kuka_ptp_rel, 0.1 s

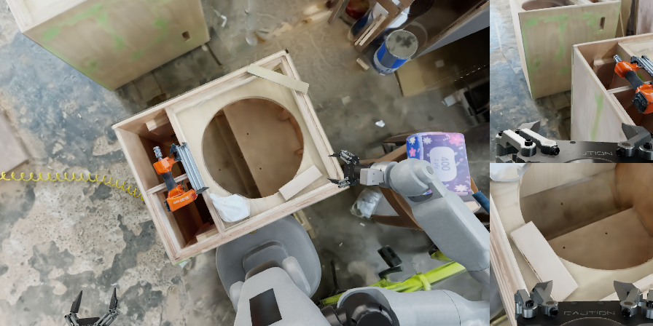R joints -150 20 113 119 31 -25 -59, 317 -375 851, 30 34 -89, 88 -46 13, 77. L joints 137 -50 -112 -122 -58 31 46, 296 457 954, 76 -29 -58, -36 -93 0, 101. Camera 419 -96 1807, 4 -2 -100, -43 -90 0

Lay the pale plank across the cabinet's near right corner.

R: PTP_REL {A1 -1.02, A2 -3.48, A3 0.33, A4 -0.30, A5 -3.42, A6 -0.38, A7 -1.73}
R: GRIP(75.7)
